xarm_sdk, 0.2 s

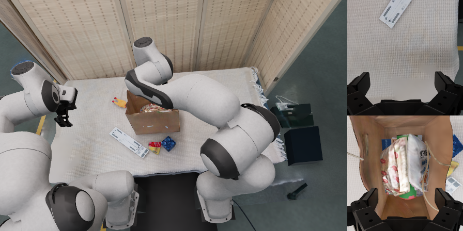R 437 45 320, -1 -1 -100, -100 0 1, 76. L 327 420 341, 0 0 -100, -100 2 0, 85. Camera -122 -35 1132, 47 -2 -88, -6 -100 -1
right.set_servo_cartesian([436.9, 45.1, 319.7, 179.3, -0.3, -89.7])
right.set_gripper_position(759)
left.set_servo_cartesian([326.8, 420.4, 340.9, 179.8, -0.3, -91.1])
left.set_gripper_position(849)

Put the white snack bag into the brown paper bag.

right.set_servo_cartesian([438.7, 48.2, 322.7, 179.8, -0.1, -89.6])
right.set_gripper_position(760)
left.set_servo_cartesian([326.6, 420.5, 340.9, 179.8, -0.3, -91.1])
